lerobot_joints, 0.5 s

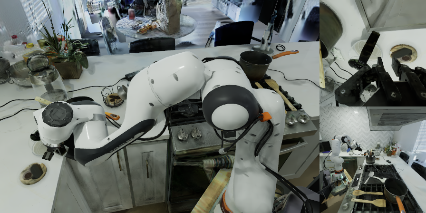R joints 19 11 12 -113 -41 150 25, 630 334 144, 58 1 -82, -47 82 -32, 26. Camera 0 452 769, 49 -58 -65, -77 -64 0
{"j1.pos": 18.9, "j2.pos": 11.1, "j3.pos": 12.1, "j4.pos": -112.7, "j5.pos": -40.5, "j6.pos": 149.9, "j7.pos": 25.4, "grip.pos": 29}

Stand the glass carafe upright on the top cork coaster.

{"j1.pos": 12.4, "j2.pos": 15.6, "j3.pos": 13.6, "j4.pos": -101.7, "j5.pos": -14.6, "j6.pos": 141.9, "j7.pos": 21.4, "grip.pos": 30}
